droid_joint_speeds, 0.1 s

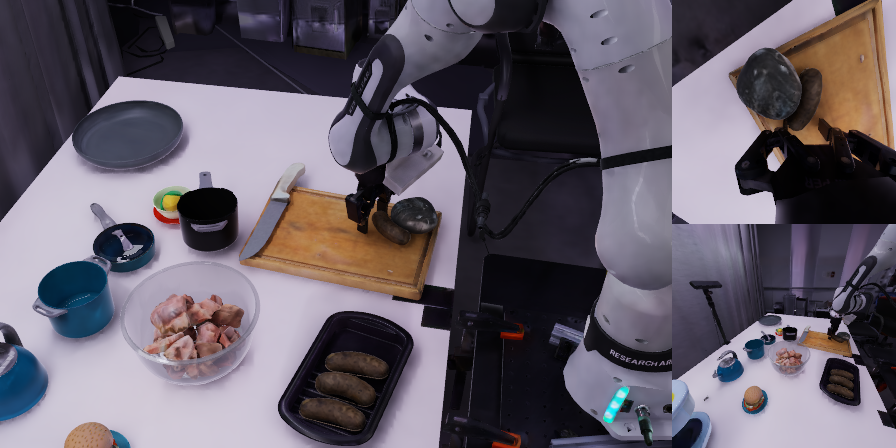R joints -33 35 -6 -126 12 160 -22, 405 -356 35, -1 0 -100, 47 88 0, 58. Camera 260 712 970, 15 -74 -66, -98 -20 0

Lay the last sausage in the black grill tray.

[0.03, -0.02, 0.01, -0.04, -0.03, 0.01, -0.06, 0.34]
